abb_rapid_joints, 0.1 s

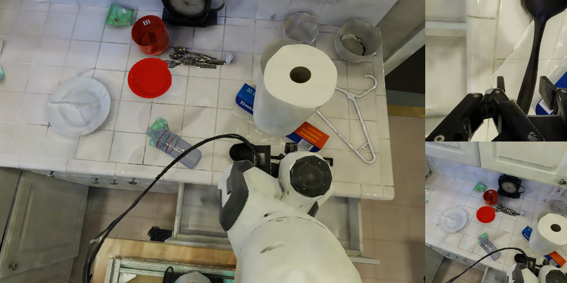R joints -38 2 5 -159 -4 178 59, 379 -237 84, 21 -13 -97, 97 10 20, 46. Camera 227 -34 860, 26 3 -97, 10 -100 0
MoveAbsJ [-37.6,2.0,4.6,-159.4,-4.1,177.8,58.6], vmax, fine, tool0;
g_MoveTo 45.6;

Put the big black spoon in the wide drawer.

MoveAbsJ [-36.7,5.3,5.6,-157.8,-0.9,179.8,62.8], vmax, fine, tool0;
g_MoveTo 46.1;
